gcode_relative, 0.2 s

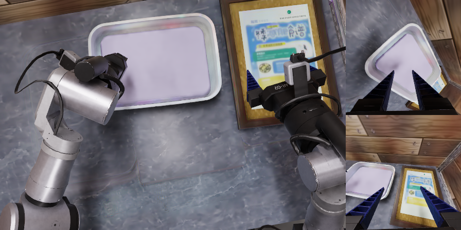R 448 -223 232, 83 11 -55, 12 -99 -1, 103. L 523 134 134, 38 -12 -92, 69 -62 37, 51. Camera 292 32 1011, 11 -2 -99, -18 -98 0

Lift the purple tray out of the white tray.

T2 G91 G1 X16.7 Y16.1 Z-1.9 A-1.2 B-0.2 C7.7 S50.1
